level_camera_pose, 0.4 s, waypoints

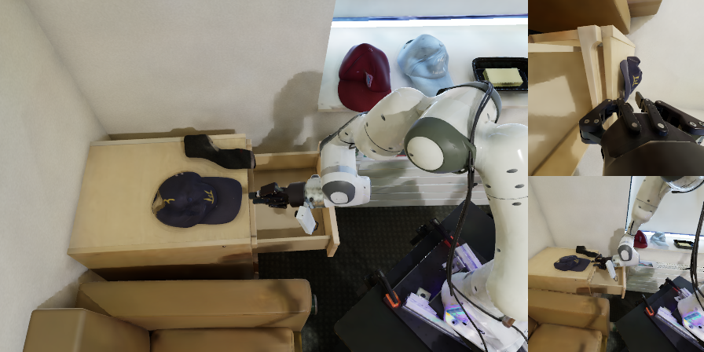R -29 1159 519, -95 30 5, -30 -95 4, 34. Camera 1196, 0 89 46, 100 0 0
R493790380405530505470405504034

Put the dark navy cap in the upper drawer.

R478793382405531505469405502034
